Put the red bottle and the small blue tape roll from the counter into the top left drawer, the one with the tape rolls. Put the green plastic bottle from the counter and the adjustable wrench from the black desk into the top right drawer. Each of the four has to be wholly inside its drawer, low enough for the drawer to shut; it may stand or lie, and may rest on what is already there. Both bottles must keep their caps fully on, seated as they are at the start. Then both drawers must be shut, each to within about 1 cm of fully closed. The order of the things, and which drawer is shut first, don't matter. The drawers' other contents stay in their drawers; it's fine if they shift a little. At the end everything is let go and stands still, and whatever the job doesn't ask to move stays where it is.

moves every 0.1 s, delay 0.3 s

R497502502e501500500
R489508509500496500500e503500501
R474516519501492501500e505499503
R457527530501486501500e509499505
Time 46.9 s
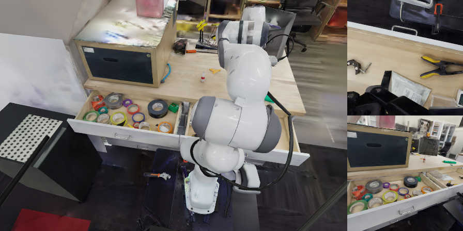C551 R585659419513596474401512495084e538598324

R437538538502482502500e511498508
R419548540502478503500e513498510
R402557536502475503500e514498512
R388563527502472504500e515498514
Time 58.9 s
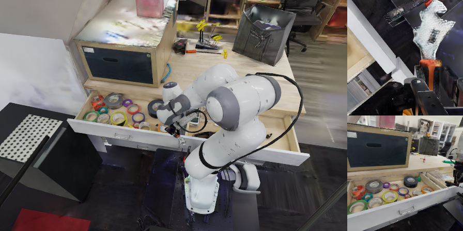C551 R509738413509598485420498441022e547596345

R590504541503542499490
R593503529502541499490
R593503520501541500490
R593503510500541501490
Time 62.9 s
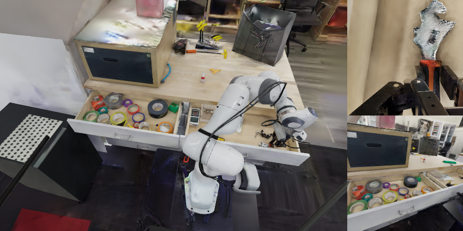C551 R661779415475597499500501600022e584642404

R498498501
R498498501
R498498501
R498498500
R499499499
R498499499
R498500499
R498500499
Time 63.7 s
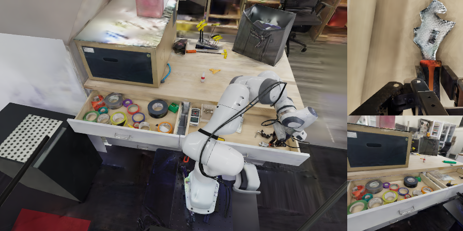C551 R661778416475597500500500600022e584642404

R498500498
R498500499
hold
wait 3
R500499500500500500520
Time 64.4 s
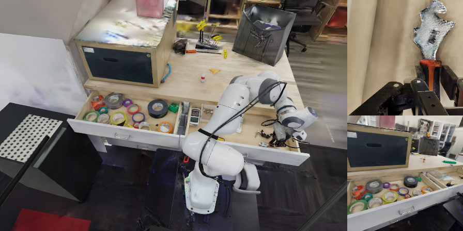C551 R661778416475597500500500600022e584642404

R500500500499500500520
R500500500499500500520
R500500499499500500512
hold
R499502498
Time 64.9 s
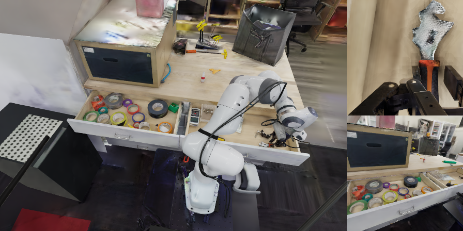C551 R661778416475597500500500600038e584641404

R499502498
R500501499
R500501499
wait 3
R501501498
R501501498
R501501498
R501501498
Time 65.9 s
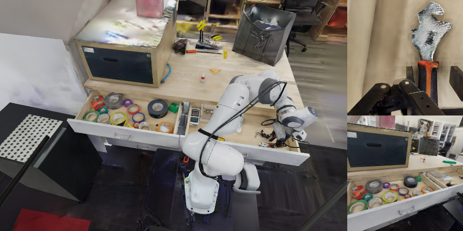C551 R660778416475597500500500600042e583641404

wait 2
R501494499
R501488500
R501469500
R499451502
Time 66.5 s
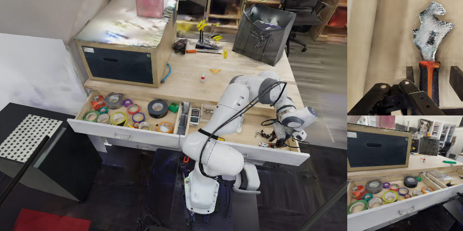C551 R660778416475597499500501600042e583641404

R496429505
R492414508503501502500
R486409519503504501500
R481411530503506500500
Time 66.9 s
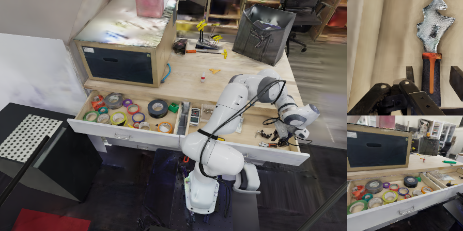C551 R663770415477597496499504600042e581637403

R475424547503509499510
R471438561502511498510
R470451569501514497513
R471460573499515496505
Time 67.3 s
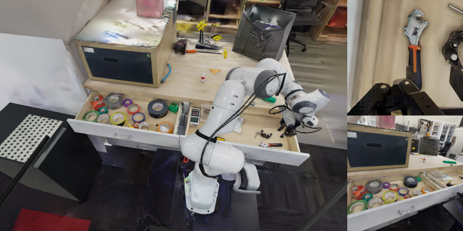C551 R663744422479598498504503600044e573626399

R475463574499515496510
R479463575499515495506
R482462575499515495512
R483461574498516495507
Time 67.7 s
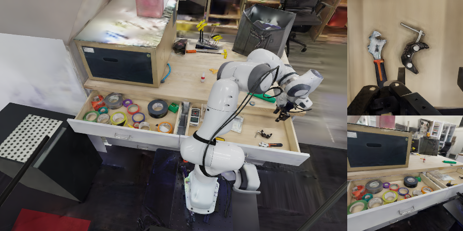C551 R654732444485599501519502598057e564620398

R484462574498516495512
R486464575497516494506
R487468572496514494509
R489472569496513495500
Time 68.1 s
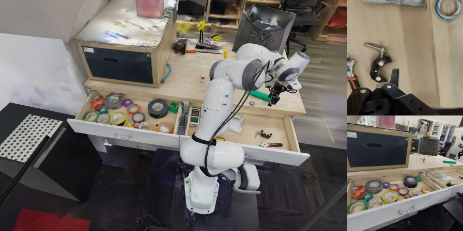C551 R647721467491600503535500594071e558621401

R492477558496511496508
R495482550496509496500
R498488536497507497500
R500491526497504498500
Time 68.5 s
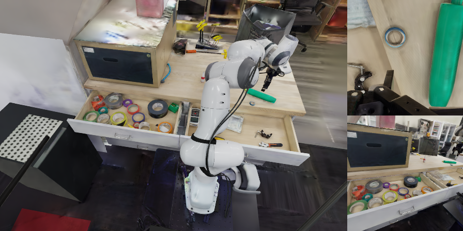C551 R642711487497600503549499587080e556625406

R503495514498502500500
R504497507
R504498503
R502498503
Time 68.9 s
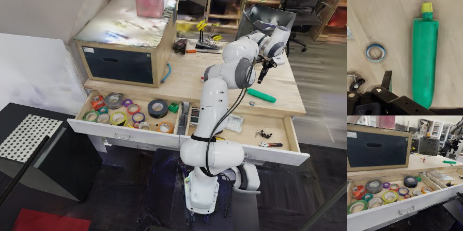C551 R640708496501600501554498584084e556630410

R500498503
R499498504
R498500504
R498501504
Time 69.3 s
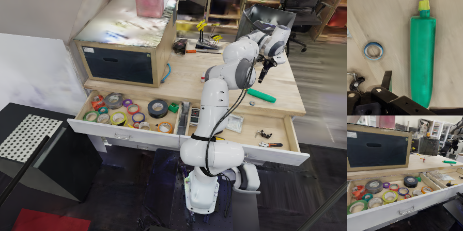C551 R642708496501600500555500584084e557631411

R498501503
R498501502
R498500502
R498500501
